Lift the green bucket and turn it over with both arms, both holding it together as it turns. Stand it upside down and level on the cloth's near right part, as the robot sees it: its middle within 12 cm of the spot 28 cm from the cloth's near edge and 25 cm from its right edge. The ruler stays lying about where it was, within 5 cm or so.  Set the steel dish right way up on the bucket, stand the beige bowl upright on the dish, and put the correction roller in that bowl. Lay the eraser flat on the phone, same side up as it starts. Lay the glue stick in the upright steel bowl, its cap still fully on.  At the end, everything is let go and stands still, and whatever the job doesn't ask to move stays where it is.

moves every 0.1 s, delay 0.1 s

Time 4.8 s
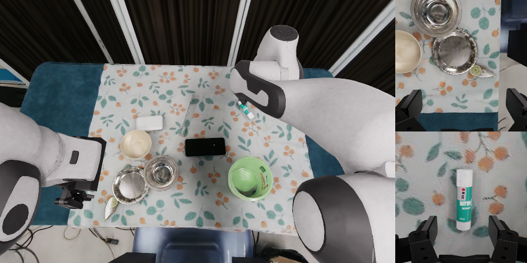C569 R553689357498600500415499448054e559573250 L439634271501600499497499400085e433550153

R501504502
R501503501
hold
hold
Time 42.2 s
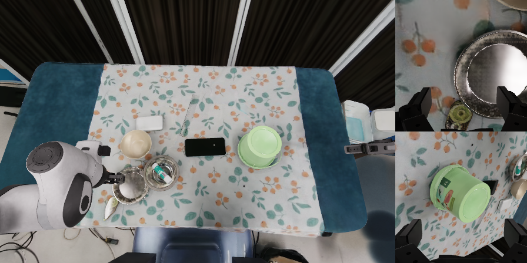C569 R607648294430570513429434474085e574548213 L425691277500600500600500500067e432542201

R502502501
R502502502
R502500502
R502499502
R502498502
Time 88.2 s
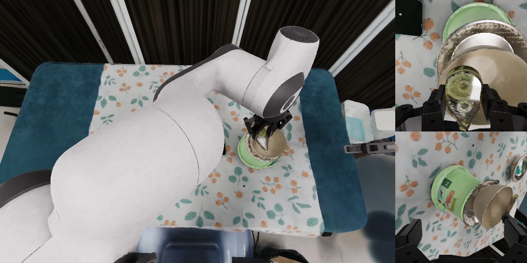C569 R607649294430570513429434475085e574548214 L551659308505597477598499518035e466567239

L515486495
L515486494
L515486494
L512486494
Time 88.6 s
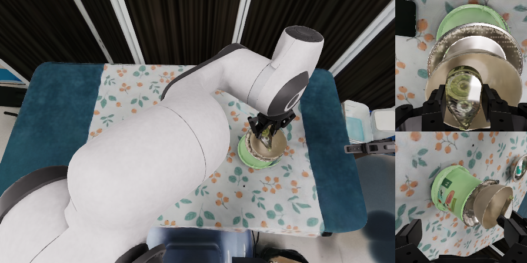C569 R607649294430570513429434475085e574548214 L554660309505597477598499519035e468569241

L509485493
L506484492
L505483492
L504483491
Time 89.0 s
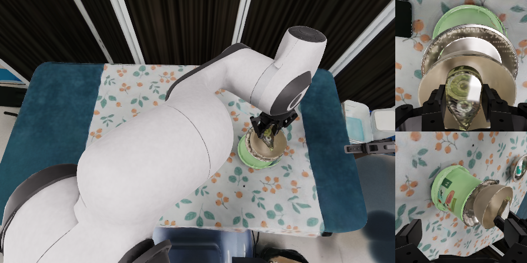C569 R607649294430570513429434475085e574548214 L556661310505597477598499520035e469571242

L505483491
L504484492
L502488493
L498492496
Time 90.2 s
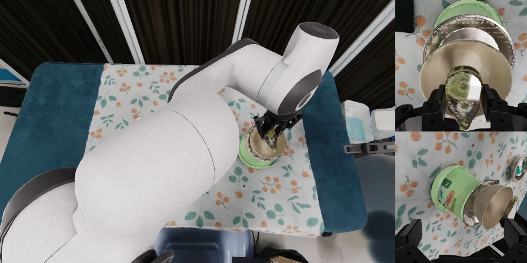C569 R607649294430570513429434475085e574548214 L557657308503597477598501517035e470570240

hold
L502500501
L502500502
L502501501
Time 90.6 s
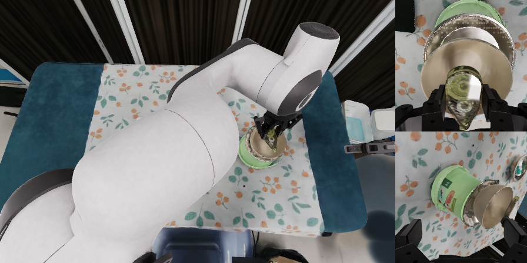C569 R607649294430570513429434475085e574548214 L556656308503597478598501517035e470569240

hold
hold
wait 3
L503513502
L505526505
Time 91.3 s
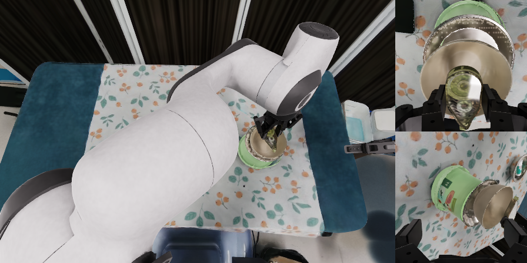C569 R607649294430570513429434475085e574548214 L557657308503598478598501517035e470569240

L505533505
L505537505
L504534505
L503529505
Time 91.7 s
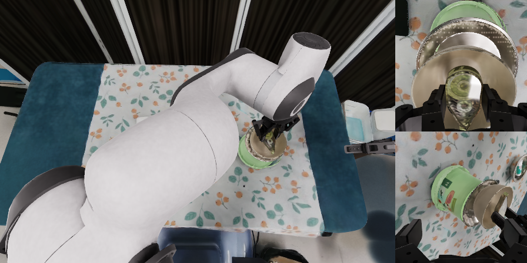C569 R607649294430570513429434475085e574548214 L557664308504597478598500518035e471571241

L502520505
L501514505
L500510505501500501514
L500507505501500501514
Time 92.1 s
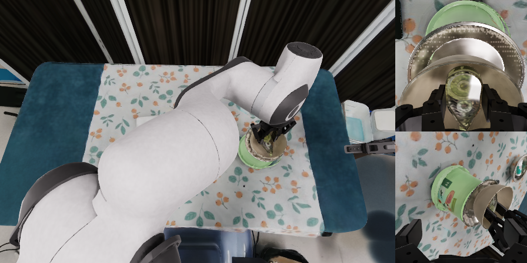C569 R607649294430570513429434475085e574548214 L558670308505597477598500518035e472573243

L500506505501500501514
L500506505501500501511
L500506505
L500506504
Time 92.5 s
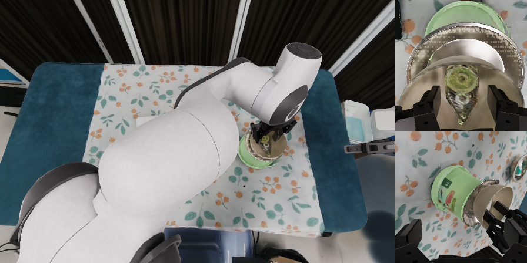C569 R607649294430570513429434475085e574548214 L558670308505597477598499518049e472574243

L498483508
L498459512
L485445516502506500500
L472437518502511499500
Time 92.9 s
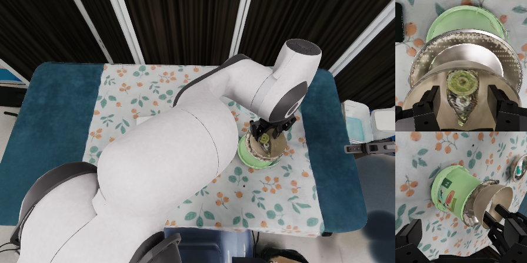C569 R607649294430570513429434475085e574548214 L557665311505597478598499518049e470573243

L458452516503515498500
L449470512502517498500
L449486507502517499500
L447497502502518499500
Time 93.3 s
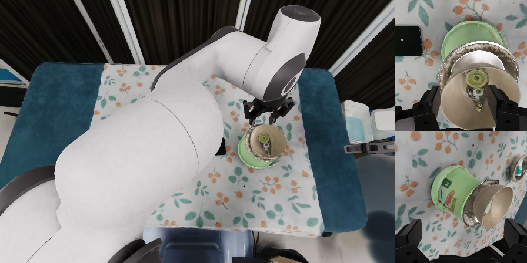C569 R607649294430570513429434475085e574548214 L548654318505598481600495504049e467569241

L448501501502518499500
L453500500503517499500
L452501501504517499536
L451502502504518499536
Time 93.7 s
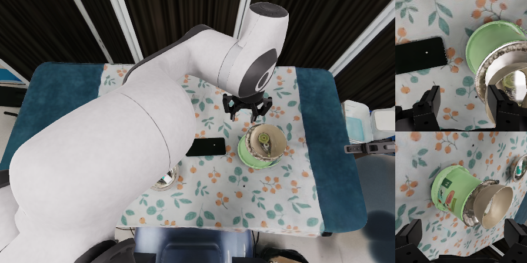C569 R607649294430570513429434475085e574548214 L535655321504598481599493486049e460564240

L454502501504517499536
L453505502505518499522
L452508503505519499509
L455508502505518500500
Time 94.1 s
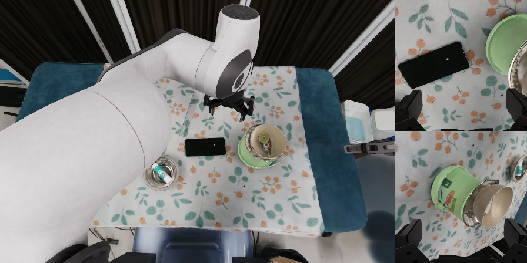C569 R607649294430570513429434475085e574548214 L523658323505598483595490469085e455561238

L454511502505518500500
L454513502505519501500
L457512502505518501500
L456513502504518501500
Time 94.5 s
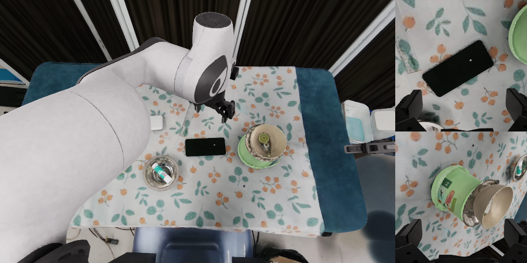C569 R607649294430570513429434475085e574548214 L510663326504599486587489452085e451559237

L455514503504519500500
L457512503504518500500
L456513504505518501500
L455513504505519501500
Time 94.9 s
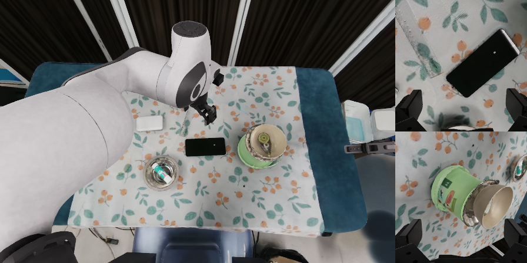C569 R607649294430570513429434475085e574548214 L497670329504599489575490435085e447558237

L458512503504518501500
L457512503504519501500
L456513504504519501500
L459512504504518501500
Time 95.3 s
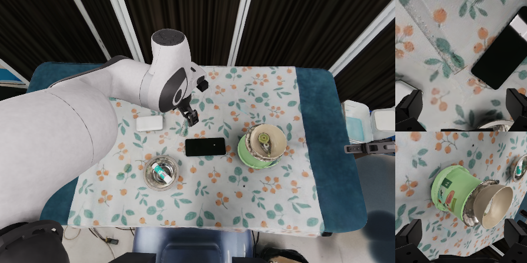C569 R607649294430570513429434475085e574548214 L486675331503600491564491424085e444558238

L458514504504518501500
L458515505504519502500
L461515505504518502500
L461516507504519502500
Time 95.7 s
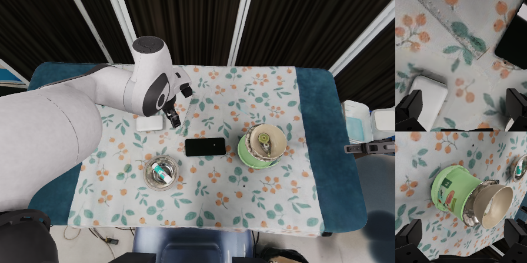C569 R607649294430570513429434475085e574548214 L474680333502600494549494413085e441558239

L462517508503519501500
L464518508503518501500
L474515507502513501500
L478513506502511501500
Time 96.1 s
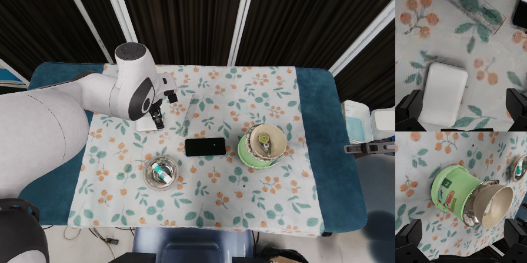C569 R607649294430570513429434475085e574548214 L463685335502600497533497406085e437559239

L483511506502510501500
L484510506502509502500
L485509505501508502500
L486508504501507502500
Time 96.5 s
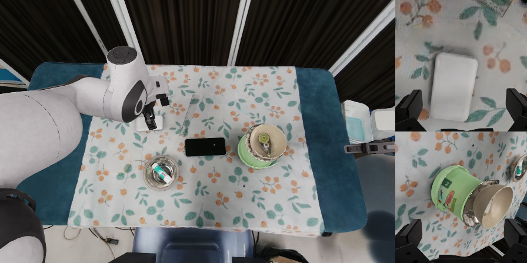C569 R607649294430570513429434475085e574548214 L457688336501600498524498403085e435560241

L488507504501507501500
L489506505501506501500
L490506504501506501500
L490506504501505501500
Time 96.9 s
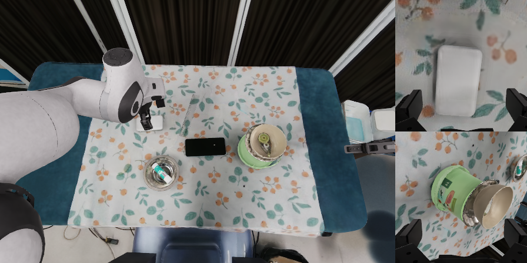C569 R607649294430570513429434475085e574548214 L454689337501600499519499402085e434560242

L492506504501504501500
L494505503501503501500
L496503502
L497502502
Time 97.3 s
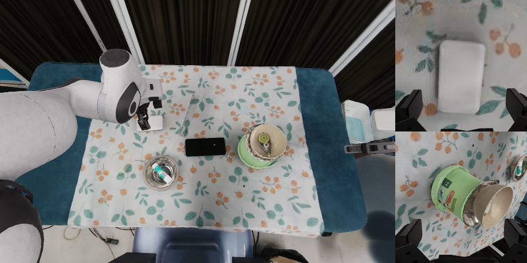C569 R607649294430570513429434475085e574548214 L452691338501600499517499401085e433561242

L498501502
L498501502
L499501501
hold
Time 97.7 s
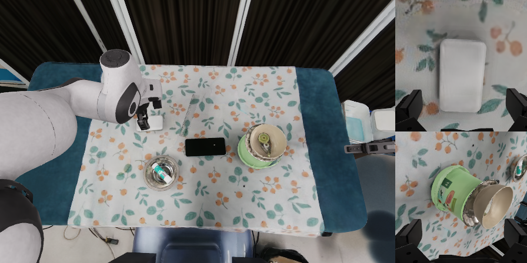C569 R607649294430570513429434475085e574548214 L452691338500600500516500401085e433561243

hold
hold
hold
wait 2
L501515502500503500500
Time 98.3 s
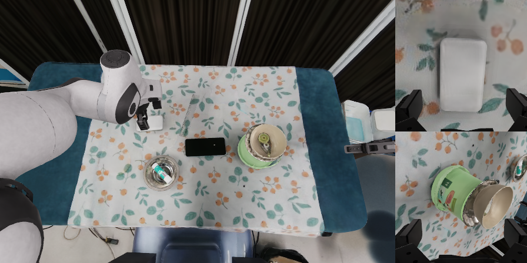C569 R607649294430570513429434475085e574548214 L451691338500600500515500401085e433562243

L500530503500506500500
L500529503500506500500
L500535504499504500500
L499535505
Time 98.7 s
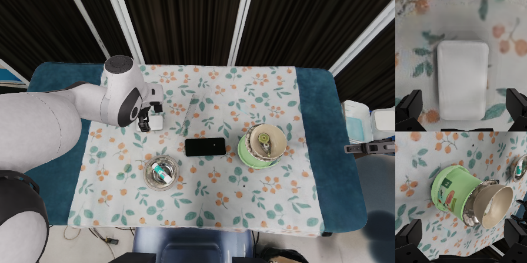C569 R607649294430570513429434475085e574548214 L452697338500600500511500401085e433564246

L498528505
L497522504
L497513503
L497505503
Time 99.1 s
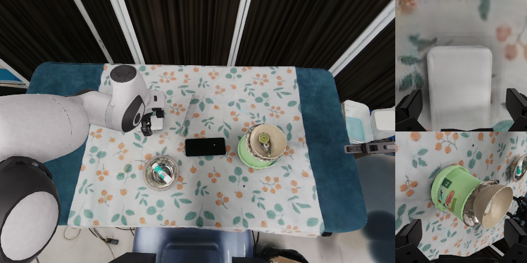C569 R607649294430570513429434475085e574548214 L452706337501600499510499400085e432568250

L497500504
L497498504
L497498504
L497498504
L497498503
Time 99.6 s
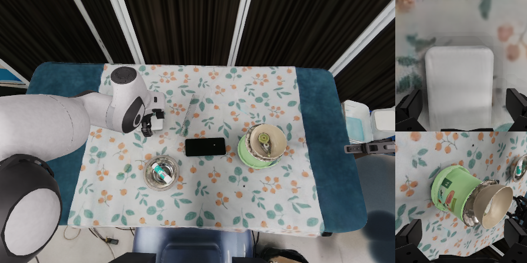C569 R607649294430570513429434475085e574548214 L452707337501600499510499400085e432569251

L499499502
hold
hold
L500501499500500500460
